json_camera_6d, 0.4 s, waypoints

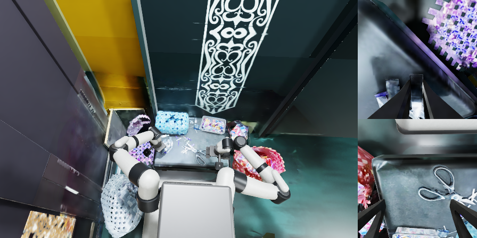R 225 233 1257, -3 53 85, -100 -7 1, 89. L -139 207 1419, 0 50 86, -69 -62 36, 15. Camera 1340, 0 -51 -86
{"right": {"position": [0.225, 0.233, 1.257], "rotation": [-0.065, 0.844, -0.532, -0.997, -0.071, 0.009], "gripper": 0.089}, "left": {"position": [-0.139, 0.207, 1.419], "rotation": [-0.723, 0.597, -0.347, -0.691, -0.625, 0.364], "gripper": 0.015}}

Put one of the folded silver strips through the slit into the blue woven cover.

{"right": {"position": [0.225, 0.233, 1.257], "rotation": [-0.065, 0.844, -0.532, -0.997, -0.071, 0.009], "gripper": 0.089}, "left": {"position": [-0.140, 0.181, 1.372], "rotation": [-0.722, 0.597, -0.350, -0.692, -0.622, 0.366], "gripper": 0.011}}
